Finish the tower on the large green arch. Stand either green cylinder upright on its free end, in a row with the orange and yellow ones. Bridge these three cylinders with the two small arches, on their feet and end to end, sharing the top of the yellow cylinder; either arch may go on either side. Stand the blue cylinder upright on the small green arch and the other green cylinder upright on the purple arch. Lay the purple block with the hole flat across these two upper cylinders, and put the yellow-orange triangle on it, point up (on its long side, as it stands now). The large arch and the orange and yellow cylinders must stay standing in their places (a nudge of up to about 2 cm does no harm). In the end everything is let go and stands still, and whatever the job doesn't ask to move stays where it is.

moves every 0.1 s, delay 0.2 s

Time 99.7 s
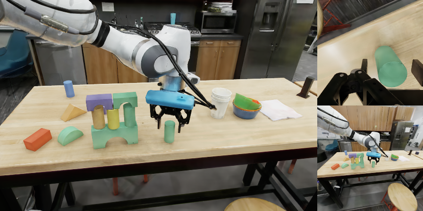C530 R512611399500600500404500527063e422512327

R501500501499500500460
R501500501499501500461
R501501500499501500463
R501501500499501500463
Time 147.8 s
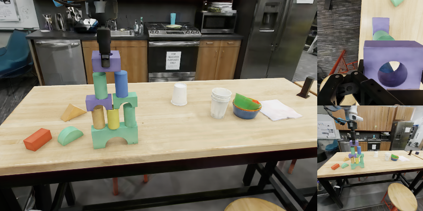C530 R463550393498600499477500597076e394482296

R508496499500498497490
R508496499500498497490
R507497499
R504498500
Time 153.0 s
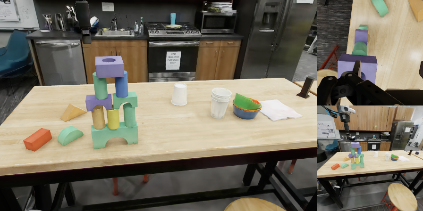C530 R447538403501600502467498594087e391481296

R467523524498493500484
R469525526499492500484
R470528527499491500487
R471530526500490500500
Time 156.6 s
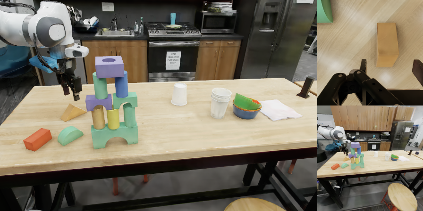C530 R414602437501600500423501564071e388497327

R494504499
R496504498
R497503499
R498501499
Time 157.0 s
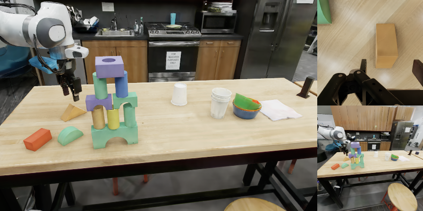C530 R413603437500600500423500564071e388497327

hold
hold
R502499499
R502499499
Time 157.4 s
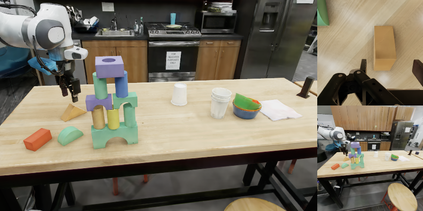C530 R412604436499600500423499564071e388497327

hold
hold
hold
hold
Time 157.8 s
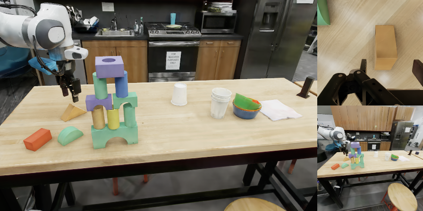C530 R413604436500600500423500564071e388497327

R500502500
R500505500
R500510500
R500515500
R500520501
R500524501
R500524502
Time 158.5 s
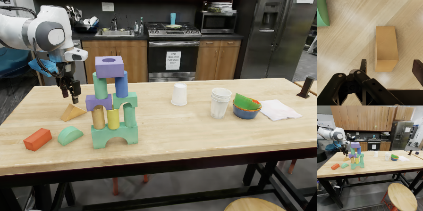C530 R413606436500600500423500564071e388497327

R500523503
R500517503
R500514503
R500513503
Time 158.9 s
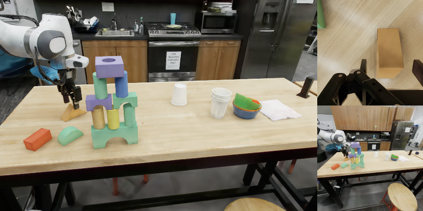C530 R413612435500600500423500564071e388498329

R499511503
R499511503
R499512503
R499510503
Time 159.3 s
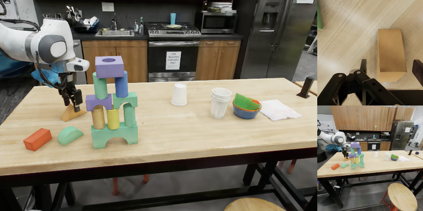C530 R413615436500600500423500564071e388500330

R499510503
R499510503
R499509503
R499507503
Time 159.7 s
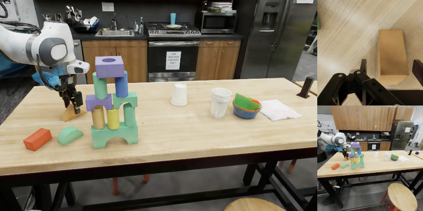C530 R413617436500600500423500564071e388500331

R499505503
R499504503
R499503503
R499503503
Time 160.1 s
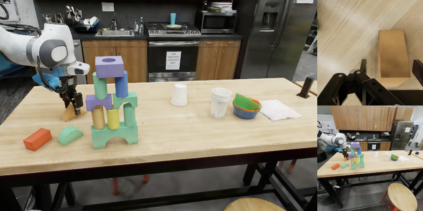C530 R413618436500600500423500564071e388501331

R499502503
R499501503
R499500503
R500499503
R500499502
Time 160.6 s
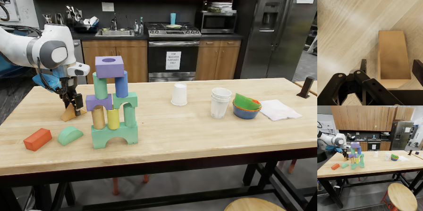C530 R413619436500600500423500564071e388501332

hold
hold
hold
hold
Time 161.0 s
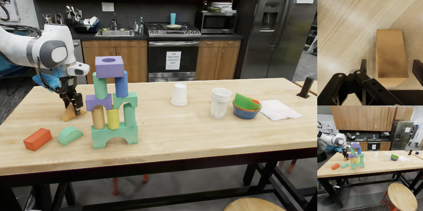C530 R412619436500600500423500564071e388501332

R501500499499499500460
R501500499499499500460
R501500499499499500460
R500500498499500500460
R500500498499500500460
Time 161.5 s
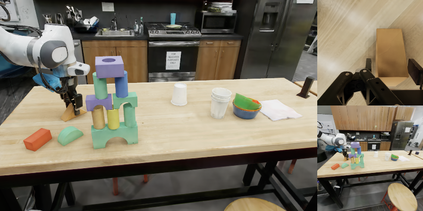C530 R413619437500600500423500564053e388501332

R500499498499500500461
R500499498499500500462
R500499498499500500462
hold
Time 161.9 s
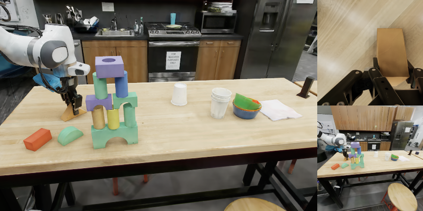C530 R413619437500600500423500564038e388502332

hold
hold
hold
R501494500
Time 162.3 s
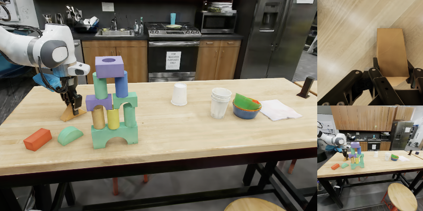C530 R413619436499600499423500564038e388502332

R501488500
R501476500500501499490
R501465498500502499490
R503451495500505499490
R506440492500507499490
R511433489500509499490
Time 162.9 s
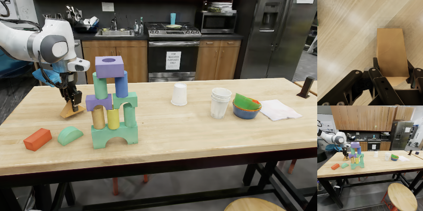C530 R412614437499600499423500564038e388500331

R514430487500511498490
R517431484500512498490
R518432483500513498490
R520435481500513498490
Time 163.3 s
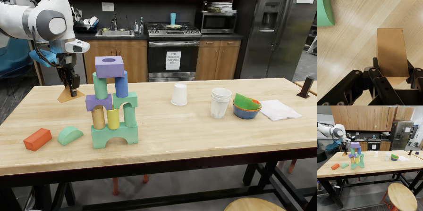C530 R415595436498600499428499569038e388495325

R522436480500514498490
R525438478500514498490
R526440477500515499490
R528442476500515499490
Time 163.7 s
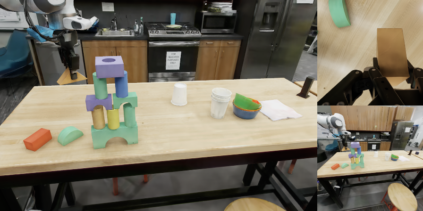C530 R421574432499600500436500577038e389490318

R530443475500515499490
R532445474500515498490
R533447473500515498490
R533452473500514498490
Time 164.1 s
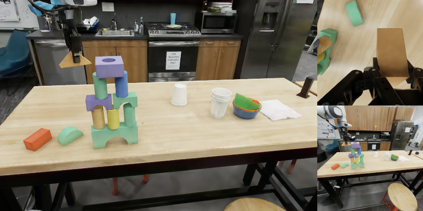C530 R430556425499600500447500585038e390487312

R533456473500513499490
R532463474500512499490
R531468475500511499490
R530473475500510499490
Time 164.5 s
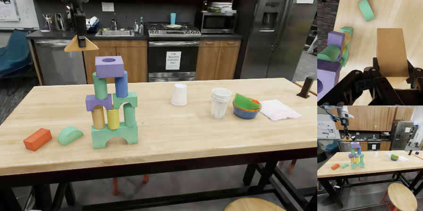C530 R440541416500600500458500591038e392486308

R530477475500510499490
R530481474500509499490
R530485472500509499490
R528491473500508499490
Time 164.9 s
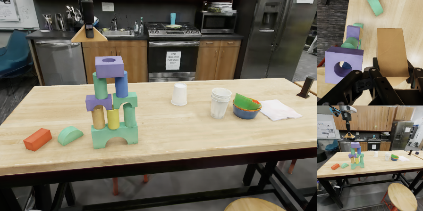C530 R449533409500600500465500594038e394485306

R526496474500506499490
R522502476500505499490
R518507478500504499490
R513512480
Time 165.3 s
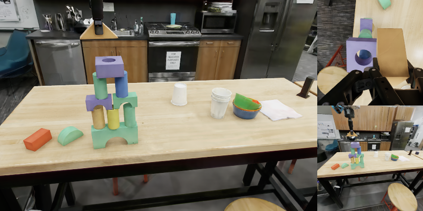C530 R459530401500600500473500596038e395484304

R511514483
R507512488
R506512492
R506511494503500499490
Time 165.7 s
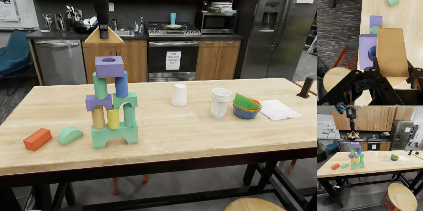C530 R463532396500600498476502597038e396484302

R505510495503500499490
R505511495503500498490
R505511496503500498490
R504510497503499498490
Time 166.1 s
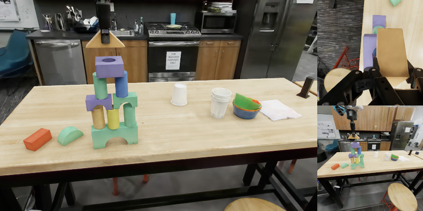C530 R464534394499600497476502597038e396483301

R504510497503499498490
R504510497503499498490
R503508498503500498490
R503506498503500499490
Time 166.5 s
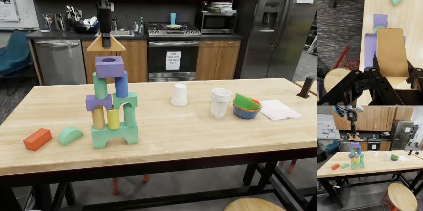C530 R464536394499600497476502597038e395483300

R503504498503500499490
R503503499503500498490
R503503499503500498490
R502503499503500498490
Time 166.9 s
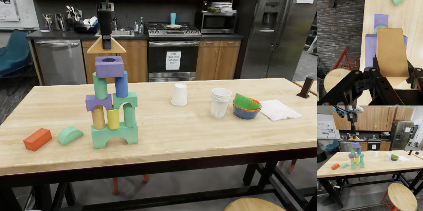C530 R464537393499600497476502597038e395483299

R501503499
R500502499
hold
hold
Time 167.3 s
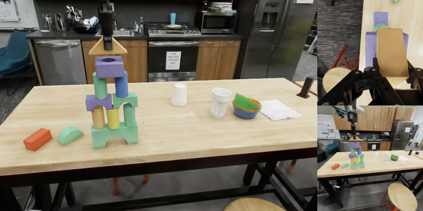C530 R465538393500600500476500597038e395482298

hold
hold
hold
hold
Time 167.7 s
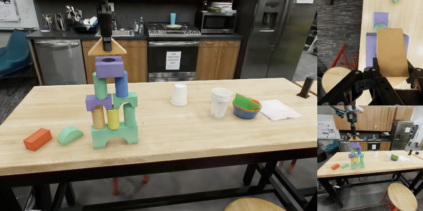C530 R465538393501600500476500597038e394482296

hold
R501501501
R502502501500500501490
R502504501
R502506502500500502490
R502509502
R501510503
R501511503
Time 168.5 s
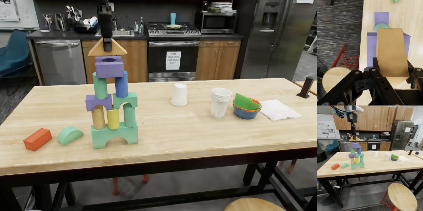C530 R465539392501600500476500597038e395482296

R500511504
R500508503
R500506503
R500503503
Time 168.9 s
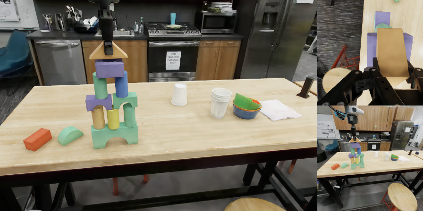C530 R465541392501600500476501597038e395482297

R500502503
R500502503
R500502503
R500502503
R500502503
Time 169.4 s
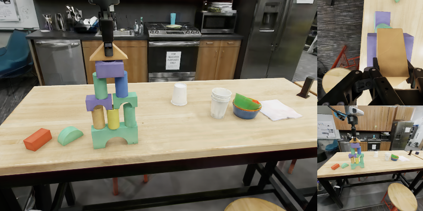C530 R465542392500600500476501597038e395482297

R500501502
hold
hold
hold
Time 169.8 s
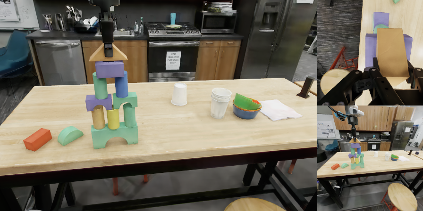C530 R465542393499600500476500597038e395482297

hold
hold
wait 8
R500500500500500500534
R500500500500501500534
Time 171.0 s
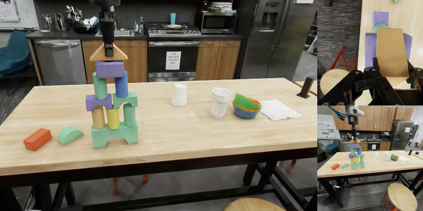C530 R465542393499600501476499597038e395482297

R500500500500501500534
R500500500500501500526
R499500500500500500517
R499500500500500500508
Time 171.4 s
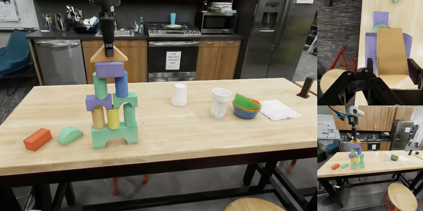C530 R466542393499600501476499597059e395482297

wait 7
R499495498
R498489496
R496479495
R493470494
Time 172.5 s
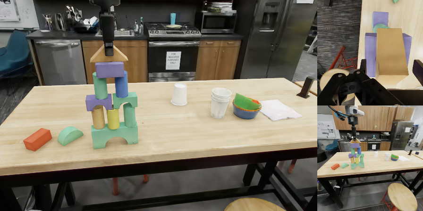C530 R465542394499600501476499597071e395482297

R487463489
R482459486
R479463479
R478468473
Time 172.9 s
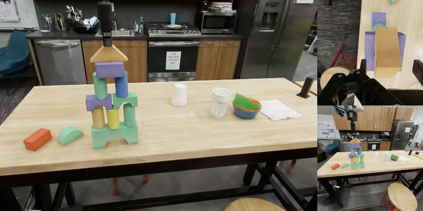C530 R464534393500600502475498597071e395482296

R480478468
R482486465
R483494465497501500500
R483499466497501500500
